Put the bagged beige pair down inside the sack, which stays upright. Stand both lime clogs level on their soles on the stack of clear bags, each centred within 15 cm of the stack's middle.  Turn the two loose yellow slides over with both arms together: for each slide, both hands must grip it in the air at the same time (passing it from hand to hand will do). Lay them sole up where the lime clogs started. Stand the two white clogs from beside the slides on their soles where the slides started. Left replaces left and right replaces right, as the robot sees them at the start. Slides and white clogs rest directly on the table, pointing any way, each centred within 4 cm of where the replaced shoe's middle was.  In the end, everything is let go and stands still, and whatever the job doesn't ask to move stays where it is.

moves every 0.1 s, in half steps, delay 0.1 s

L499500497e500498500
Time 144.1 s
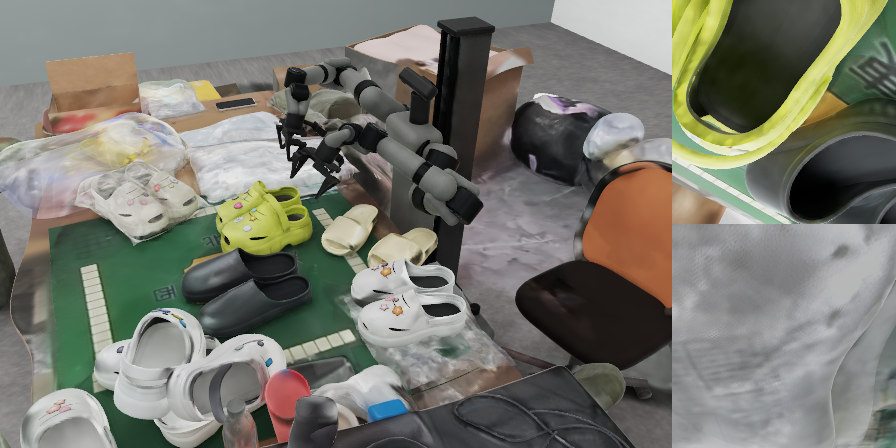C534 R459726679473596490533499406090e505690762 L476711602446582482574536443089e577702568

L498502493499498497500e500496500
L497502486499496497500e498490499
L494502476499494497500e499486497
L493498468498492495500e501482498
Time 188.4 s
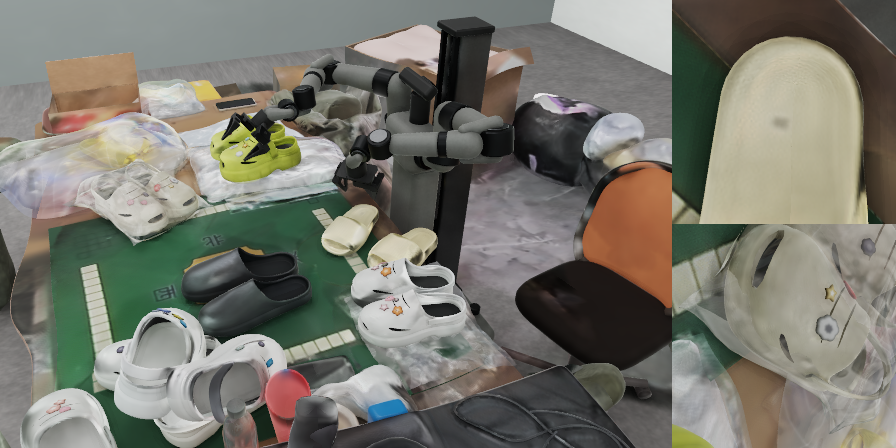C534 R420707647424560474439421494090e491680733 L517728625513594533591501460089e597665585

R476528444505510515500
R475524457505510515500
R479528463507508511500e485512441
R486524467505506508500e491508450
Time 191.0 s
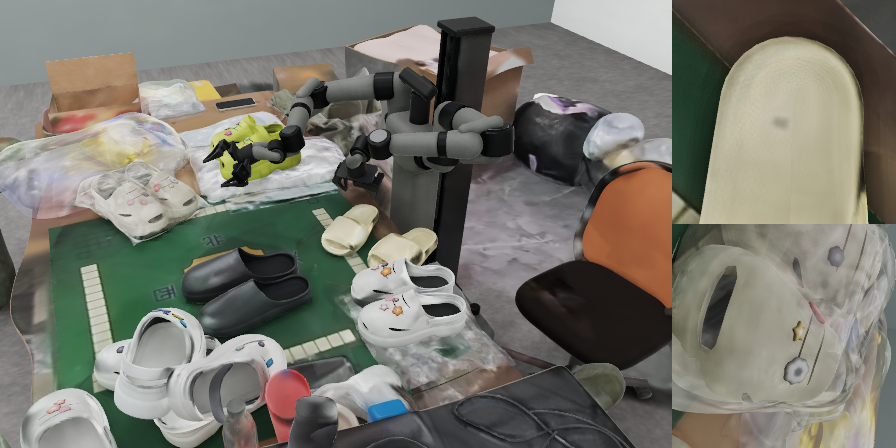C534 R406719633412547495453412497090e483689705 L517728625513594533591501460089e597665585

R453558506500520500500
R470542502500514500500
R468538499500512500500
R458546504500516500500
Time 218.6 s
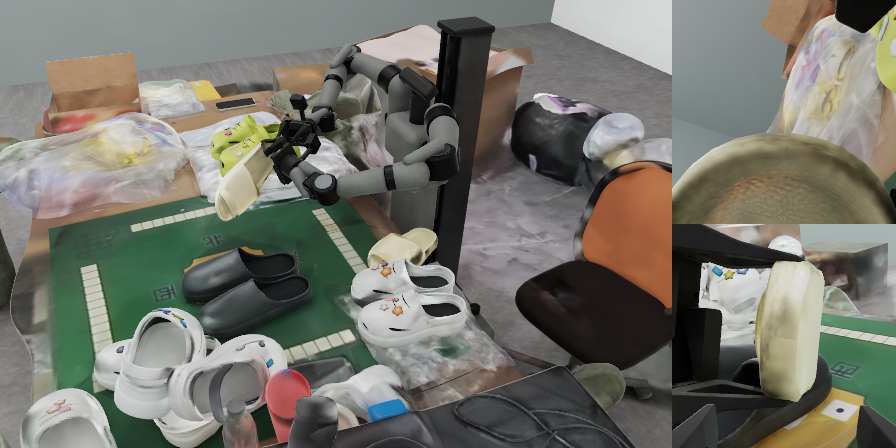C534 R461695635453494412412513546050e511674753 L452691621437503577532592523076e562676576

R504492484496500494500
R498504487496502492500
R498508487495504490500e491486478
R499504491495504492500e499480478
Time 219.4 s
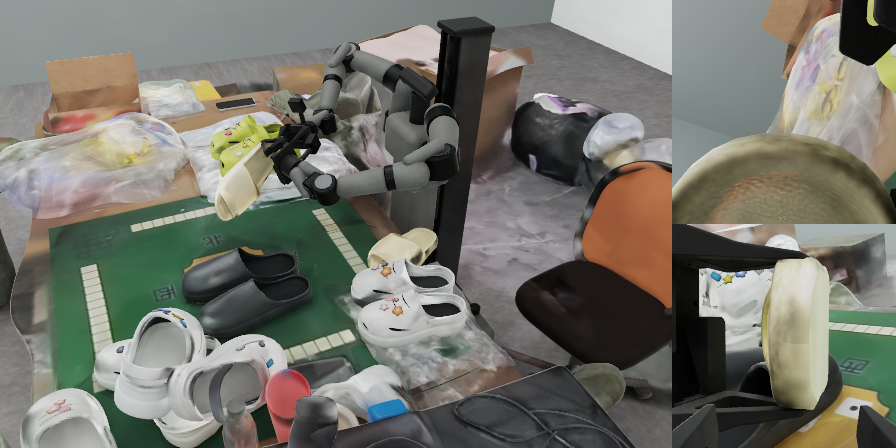C534 R461694632452493413414519546050e509670748 L452691621437503577532592523076e562676576

hold
R489500479
R477496458
R485496465
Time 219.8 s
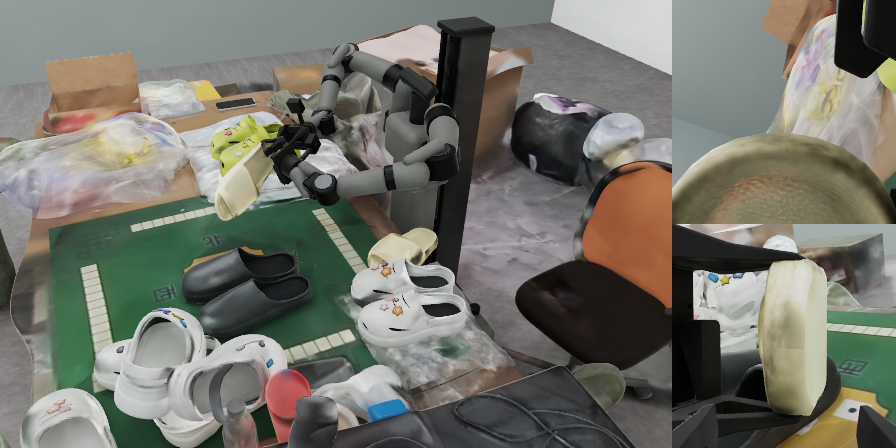C534 R458692628451492413414519547050e507670746 L452691621437503577532592523076e562676576

R490506469e484486467
R481506470e488484464
R486496463
R498490470
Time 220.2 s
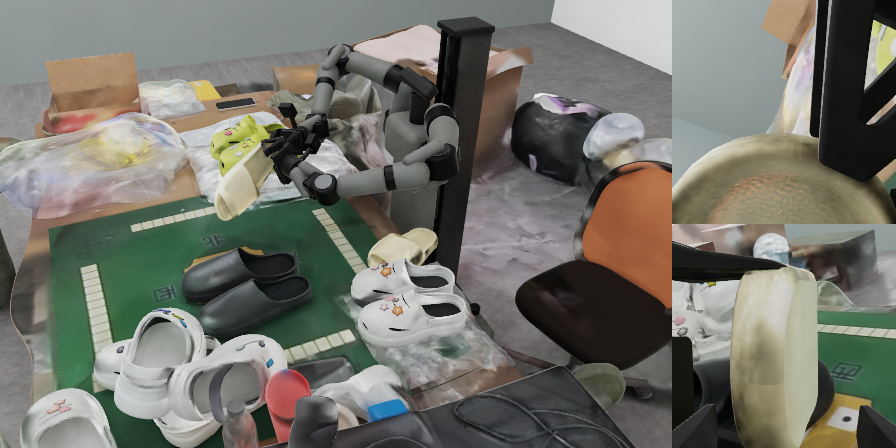C534 R455694622450493414414520548050e503669739 L452691621437503577532592523076e562676576

R495498479
R491500484e500484477
R494500483e505478474
R499496485
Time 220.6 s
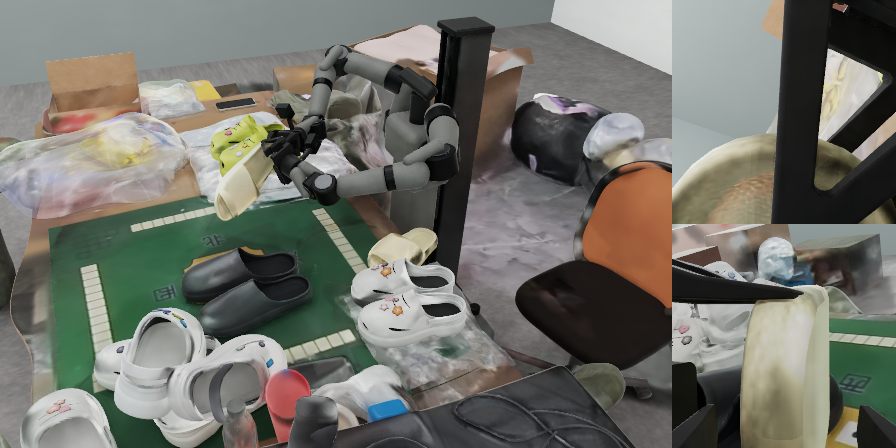C534 R452693619450493414415521548050e502668735 L452691621437503577532592523076e562676576

R499496485
R496498488
R494500487e506484479
R497502490e510478478
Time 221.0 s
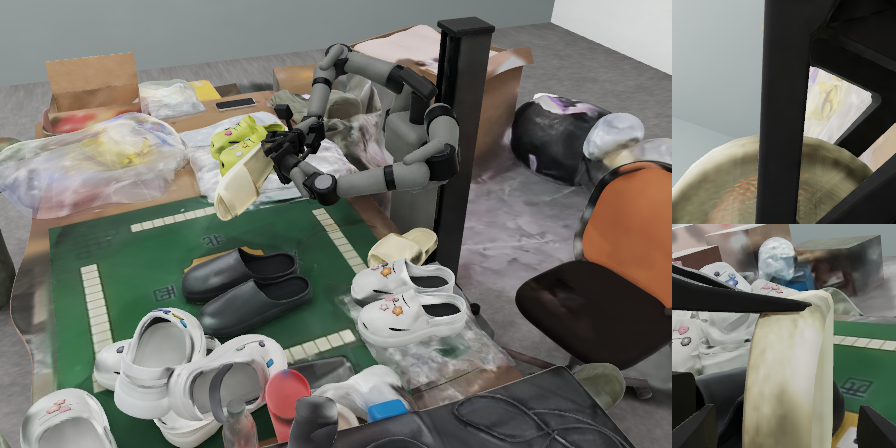C534 R451692617450493414414521547050e502666732 L452691621437503577532592523076e562676576

R505498493501498503460
R506496496501498503460
R501498498500498500464
R505500498500498500484
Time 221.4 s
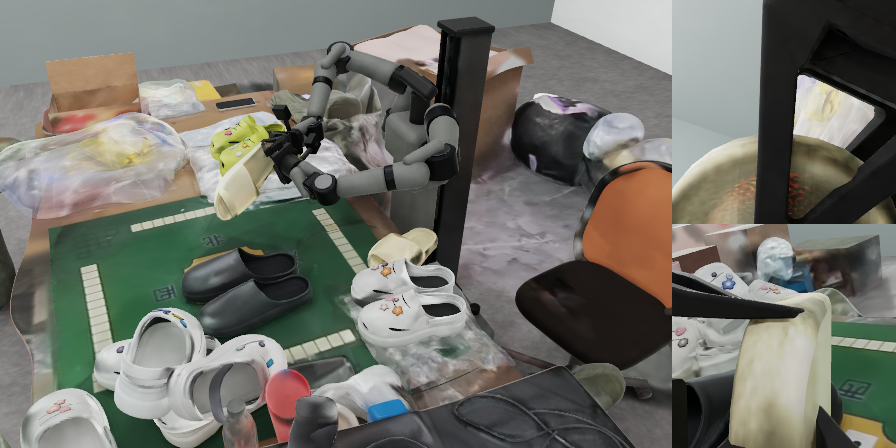C534 R450693617450493414415520548007e503664730 L452691621437502577532592523075e562676576

R505502498500498500494
R505500498500498500494
R505500498500498500494
R505500498
R505502498
R503502499
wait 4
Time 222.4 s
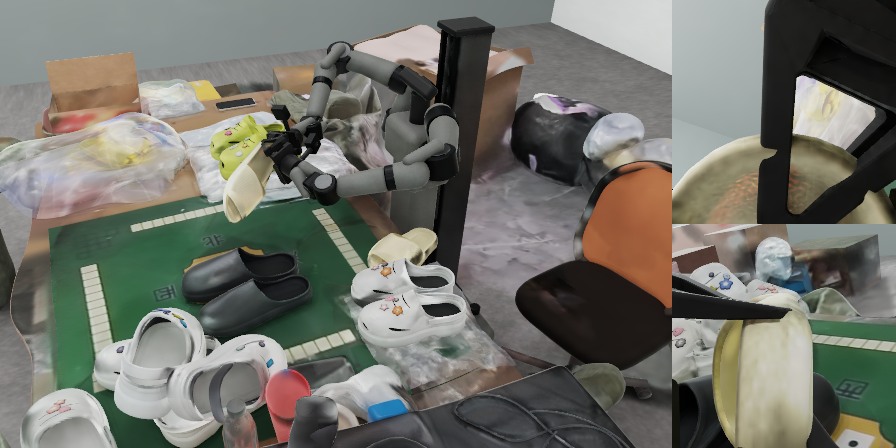C534 R450693617450493414415520548007e503664730 L452691621437502577532592523075e562676576

hold
L500500500500502500516
L500500500500500500516
L500502500500500500514
R497496501
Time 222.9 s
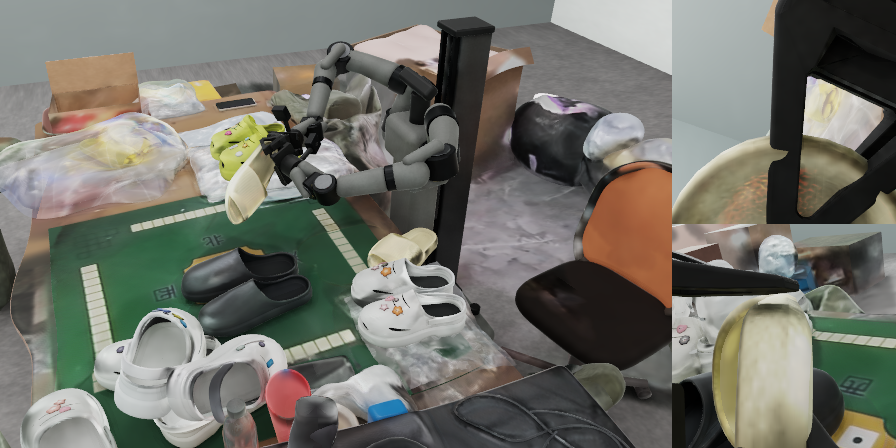C534 R451693616451493413414520547007e503664730 L452691621437502578532592523089e562676576

R495496502
R495496502
R495496502
R496496501
hold
L522496487
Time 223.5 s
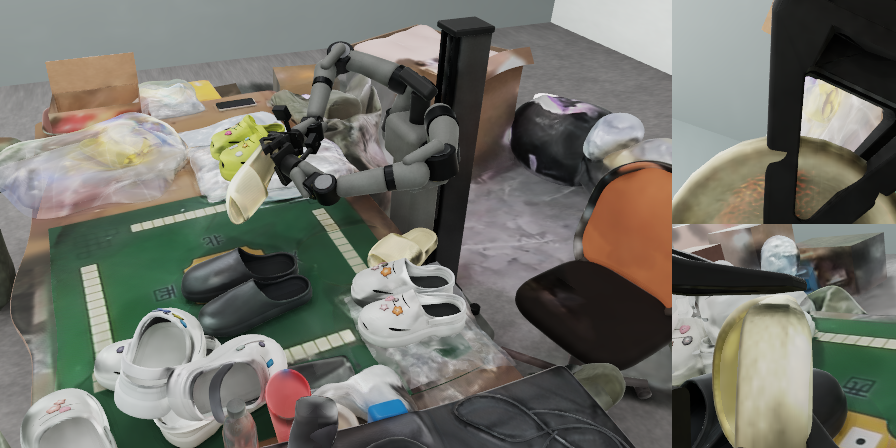C534 R451693616451493413414520547007e503664730 L452691621437502578532592523089e563676576

L546490474
R499506504506500506494 L559490454
R500510506510498514494e517478487 L557490442
R500508506510498514494e521476484 L543494452
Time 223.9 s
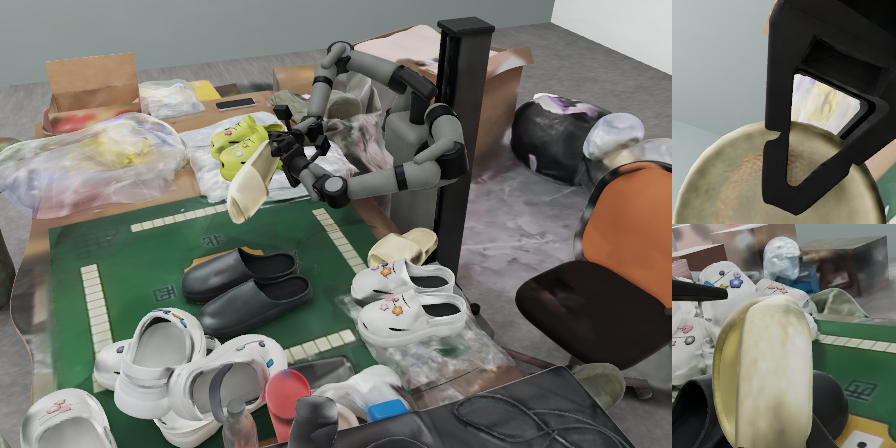C534 R452694616452494412413514546007e504663729 L461690614437502578531592523089e570674576

R497504508509498516494 L548504462494500494500
R498498506510496521494 L561510467487504489500
R498508510513496522494 L569510461483504488500
R497516514515498523494 L572508471481504487500
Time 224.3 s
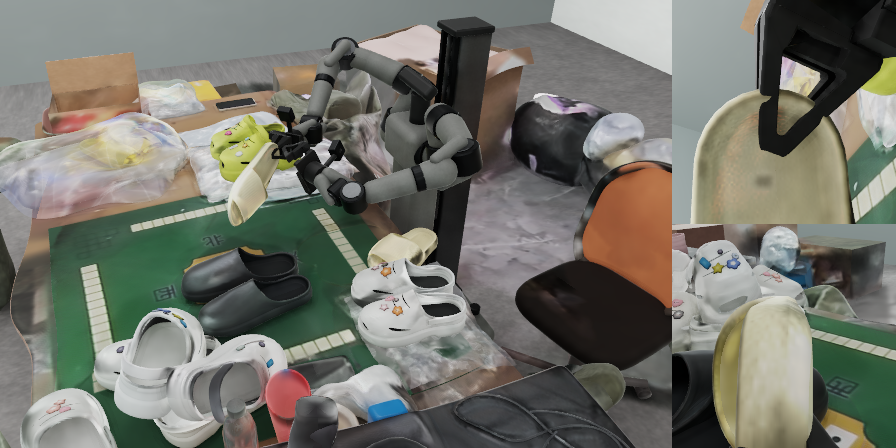C534 R452696618455496411411500545007e507659727 L472692607439512579538591515089e579672577

R498510512516496525494e518480481 L574514484478504484500
R497506508511496521494e516480480 L562512493479504486500
R497502508511496521494 L561510490479504488500
R502508507515494524494 L569514491478506485500
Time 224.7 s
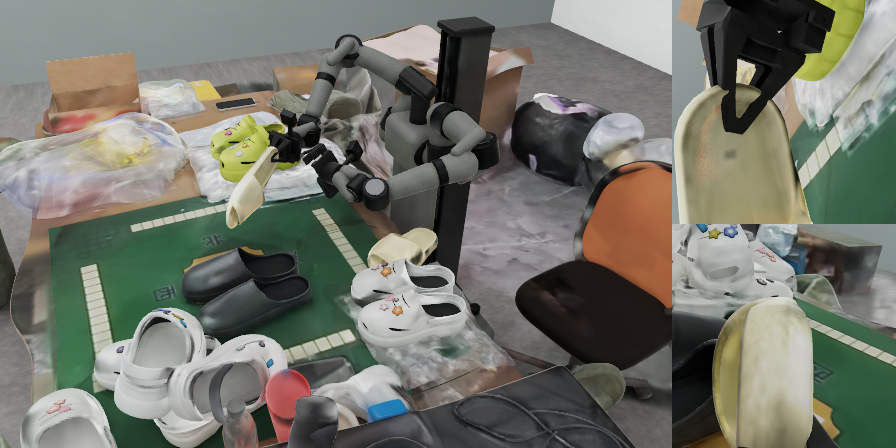C534 R452699620458499409411482542007e509656725 L484696605444530577548588500089e589669580

R498508510513498522494 L563512491481506487500
R496510511511498521494 L561510490481506487500
R496510511513496524494 L569516491478506484500
R497506509511498521494 L562514493479504486500
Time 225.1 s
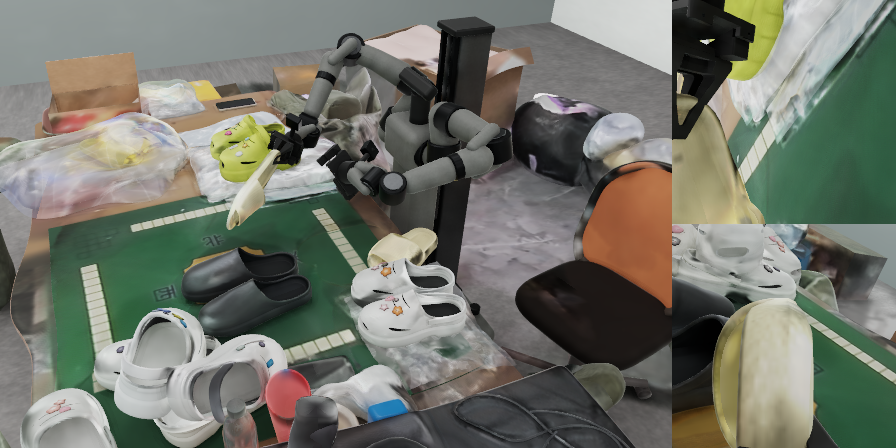C534 R452701621462502408414463535007e511655723 L497700603453548574558580485089e597668583

R496508511514498520494e502500507 L560512488479504486500
R498510510517498523494e500502513 L567518490478506484500
R493510514512502519494 L558516491481504487500
R491514520515504518494 L559518490481504487500
